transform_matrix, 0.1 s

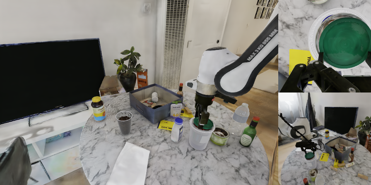R 443 39 152, 1 0 -100, -58 82 0, 75. Camera 264 596 583, 65 -61 -46, -69 -72 -2
matrix: -0.816 -0.578 0.005 0.443 -0.578 0.816 -0.002 0.039 -0.003 -0.005 -1.000 0.152; gripper: 0.075

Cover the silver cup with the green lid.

matrix: -0.821 -0.570 0.030 0.445 -0.571 0.821 -0.014 0.037 -0.017 -0.029 -0.999 0.150; gripper: 0.088
